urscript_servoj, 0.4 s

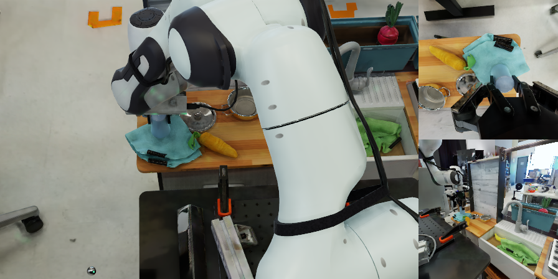R joints 23 54 4 -100 -10 155 34, 563 291 79, 0 0 -100, 0 100 0, 42. Camera -259 187 1207, 56 -1 -83, -2 -100 0
servoj([0.3939, 0.9412, 0.0726, -1.7433, -0.1672, 2.6973, 0.5899])
rq_move(130)

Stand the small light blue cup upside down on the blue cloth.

servoj([0.3934, 0.9842, 0.0714, -1.7164, -0.1686, 2.7158, 0.5882])
rq_move(250)
